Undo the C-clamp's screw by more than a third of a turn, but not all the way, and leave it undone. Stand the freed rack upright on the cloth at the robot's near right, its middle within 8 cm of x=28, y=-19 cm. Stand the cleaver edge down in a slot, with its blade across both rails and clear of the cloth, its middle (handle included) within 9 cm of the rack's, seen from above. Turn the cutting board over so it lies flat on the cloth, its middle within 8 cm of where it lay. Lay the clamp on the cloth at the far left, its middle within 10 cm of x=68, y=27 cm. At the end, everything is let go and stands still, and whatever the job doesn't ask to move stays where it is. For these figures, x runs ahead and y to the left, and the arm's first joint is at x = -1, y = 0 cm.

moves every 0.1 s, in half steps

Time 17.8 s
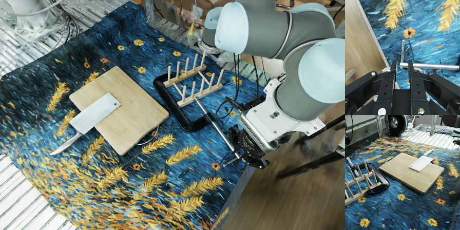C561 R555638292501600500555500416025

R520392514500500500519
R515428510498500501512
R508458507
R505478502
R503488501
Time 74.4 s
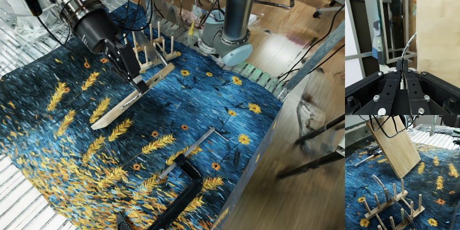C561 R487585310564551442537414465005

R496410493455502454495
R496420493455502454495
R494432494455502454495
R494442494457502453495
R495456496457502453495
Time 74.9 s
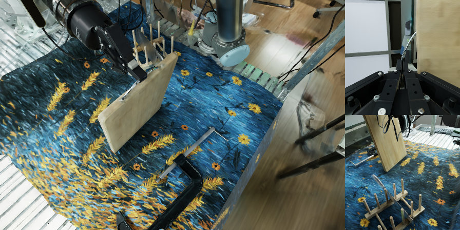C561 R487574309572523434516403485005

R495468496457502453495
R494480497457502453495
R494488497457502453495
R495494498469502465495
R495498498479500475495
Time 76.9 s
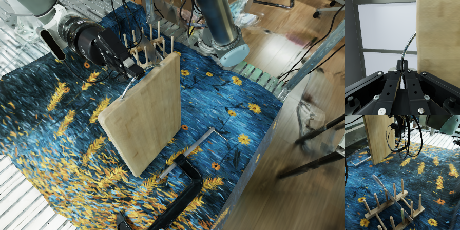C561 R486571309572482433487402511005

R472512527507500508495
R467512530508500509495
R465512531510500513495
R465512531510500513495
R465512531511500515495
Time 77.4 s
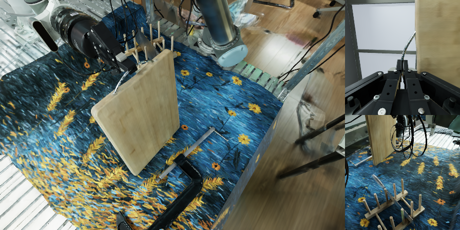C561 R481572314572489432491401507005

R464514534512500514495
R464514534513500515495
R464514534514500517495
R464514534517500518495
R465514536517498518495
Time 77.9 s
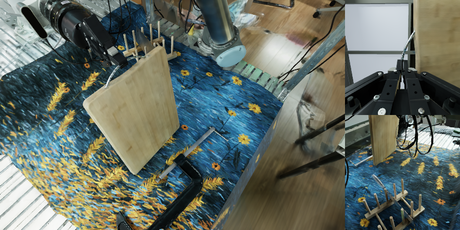C561 R476573319573499431499400500005

R467514535518498520495
R467514535518498520495
R467512535518500520495
R464510534518500520496
R463508532519502521496
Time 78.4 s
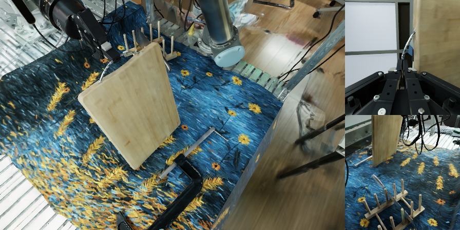C561 R471575324573513433509401490005

R463506532517500518496
R465504531514500517496
R473502522511500512514
R481502515507500508507
R489500509503502505507
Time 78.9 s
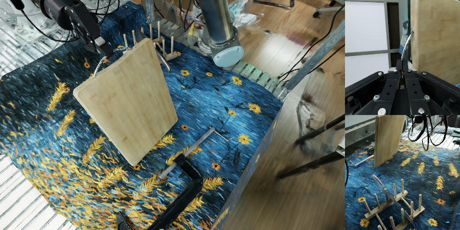C561 R467576328572523434516403484005

R493500504501502502507
R497500502
hold
hold
hold
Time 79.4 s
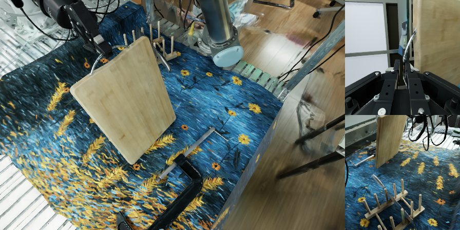C561 R466576328571524433517403483012

hold
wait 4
R500500500500498500488
R500500500500498500488
R500500500500498500488
hold
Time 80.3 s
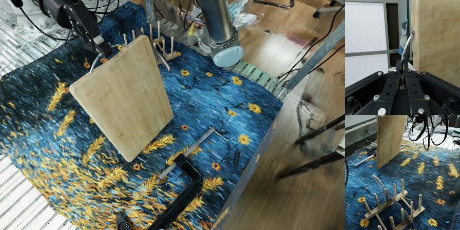C561 R466576328571524434517403483005

R500500500500500500495
R500502500500500500495
R500502500500500500495
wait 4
R491504508504500502495
R483508514506500506495
R474512524508500509495
R474512524508500509495
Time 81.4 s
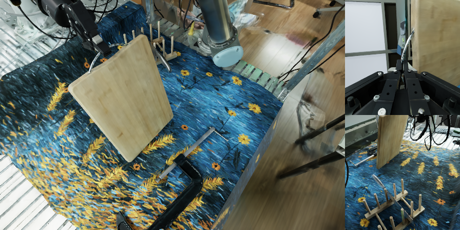C561 R465577329571526434519403482006

R472514527508500509495
R470514528509500508495
R468516532510500510495
R466516533510500510495
R466516533511500512495
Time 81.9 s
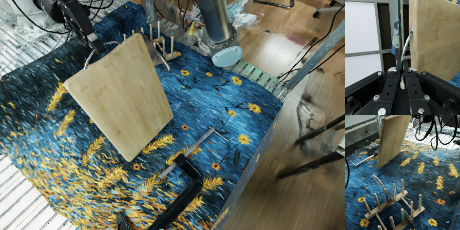C561 R460579334569533436523405477006

R464516534511500512495
R464516534511500512495
R468514529510500510495
R468514529510502510495
R468516529510502510495
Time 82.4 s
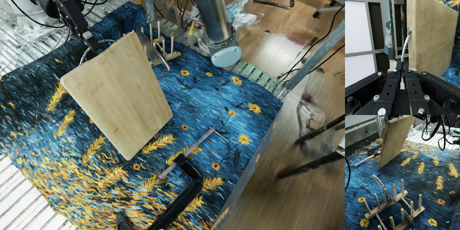C561 R455582338567540438529408472006

R467518530511502512495
R467520530511500512495
R467520530511500512495
R465520531511500512495
R465522531511500512495
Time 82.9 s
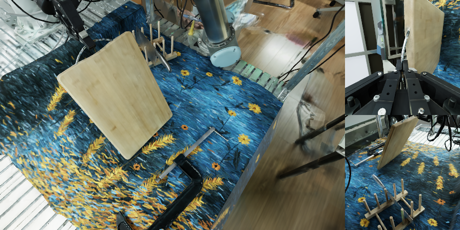C561 R451585342565547440533412467006

R465520531511500512495
R468522532512500514495
R468524532512500514495
R467524530512502514495
R467524530512502514495
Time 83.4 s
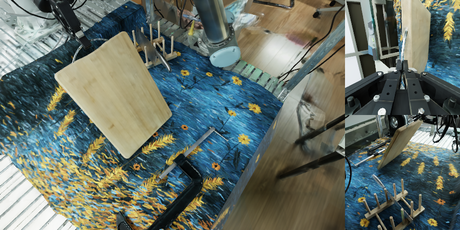C561 R446589347562554443539416462006

R468524529511502515495
R469524531511500515495
R469524531512500514495
R471522530511500512495
R472524527511500512495
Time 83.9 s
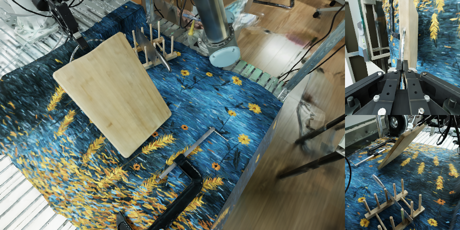C561 R442593351558562447544421457006

R472524527511500512495
R472526527512500514495
R472528527512500514495
R472530527512502514495
R472530527512502514495
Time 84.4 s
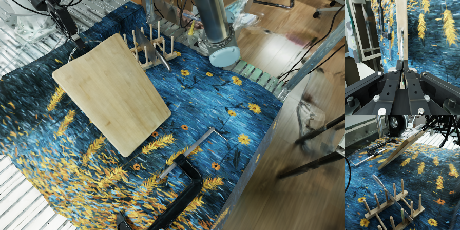C561 R438597355554568451549427452006

R472530527512502514495
R475526525510500513495
R474526524510500513495
R476528523510500513495
R474530524512500514495
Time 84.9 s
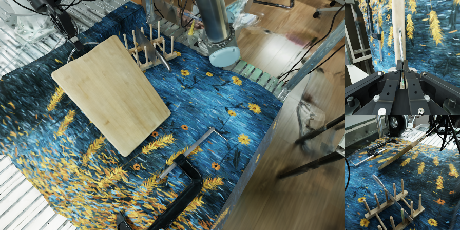C561 R433603359549575455554434448006

R475532525512500514495
R475532525512500514495
R474532524512500514495
R474532524512500514495
R480528521511500512495
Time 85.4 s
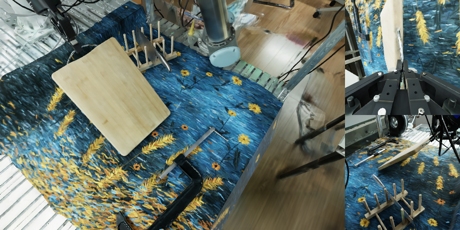C561 R430608363544581460558441444005

R479528519511502512495
R480530521512502514495
R480532521512502514495
R478534522512500514495
R478536522512500514495
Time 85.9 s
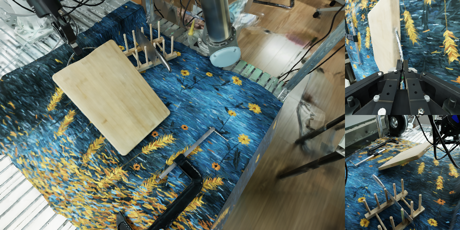C561 R426614366538586466561449440005

R477536520512500514495
R477536520513500515495
R480530518510500513495
R482530517510500513495
R482532517510500513495
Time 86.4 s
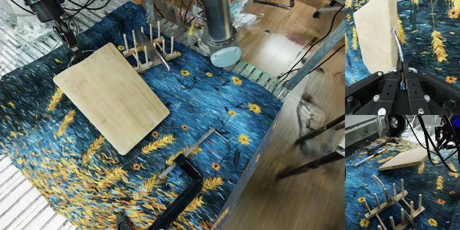C561 R423619369533590471565456437005

R482536517512500514495
R482538517512500514495
R482540517513500515495
R481540515513500515495
R481540515513500515495
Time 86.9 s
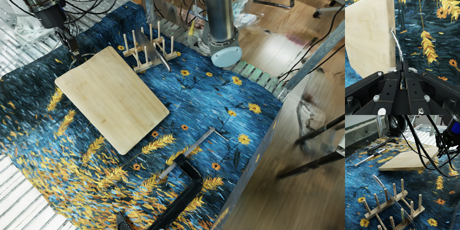C561 R421626371526594477567465435006

R485530513510502513495
R486532512510502513495
R486532512510502513495
R486536512511500512495
R486538512512500514495
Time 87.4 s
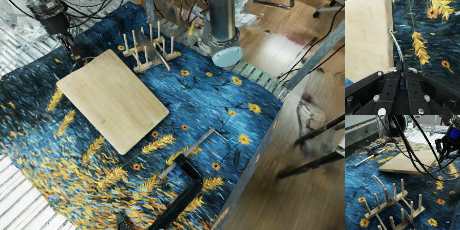C561 R419631373521596482569472433006

R486540512512500514495
R486542512512500514495
R486542512513500515495
R487532510510500513495
R489532509510500513495
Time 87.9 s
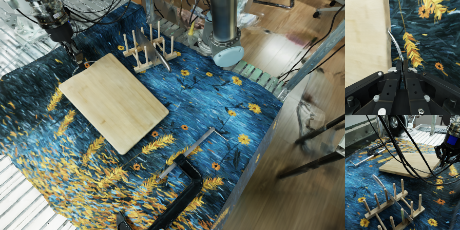C561 R417638375514598489571482432005

R489534509510500513495
R489538509511500512495
R489540509512502514495
R489542509512502514495
R489542509513502515495
